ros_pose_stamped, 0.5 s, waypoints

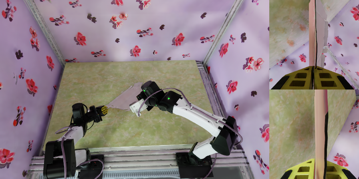R 284 -1 230, 49 46 -74, 55 50 67, 2. L 287 198 118, 60 -72 -34, 72 30 63, 1. Camera -150 43 986, 55 -2 -84, -3 -100 1
right_pose: {position: {x: 0.2841, y: -0.0014, z: 0.2303}, orientation: {x: 0.375, y: 0.854, z: 0.333, w: 0.142}}
right_gripper: {position: 0.0016}
left_pose: {position: {x: 0.2865, y: 0.1977, z: 0.1180}, orientation: {x: 0.588, y: 0.571, z: -0.041, w: 0.571}}
left_gripper: {position: 0.0009}

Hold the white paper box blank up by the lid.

right_pose: {position: {x: 0.2891, y: -0.0029, z: 0.2336}, orientation: {x: 0.378, y: 0.852, z: 0.333, w: 0.145}}
right_gripper: {position: 0.0000}
left_pose: {position: {x: 0.2856, y: 0.1975, z: 0.1168}, orientation: {x: 0.587, y: 0.566, z: -0.029, w: 0.579}}
left_gripper: {position: 0.0000}
